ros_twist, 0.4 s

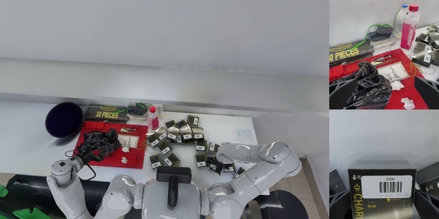R 274 -301 29, 0 0 -100, 23 97 0, 74. L 257 411 262, 76 -30 -58, -38 -93 -1, 90. Camera -94 30 1226, 55 3 -84, 8 -100 1

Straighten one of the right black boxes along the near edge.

right_twist: {linear: {x: -0.007, y: 0.002, z: 0.032}, angular: {x: 0.00, y: 0.00, z: 0.05}}
right_gripper: {position: 0.032}
left_twist: {linear: {x: 0.000, y: 0.000, z: 0.000}, angular: {x: 0.00, y: 0.00, z: 0.00}}
left_gripper: {position: 0.090}
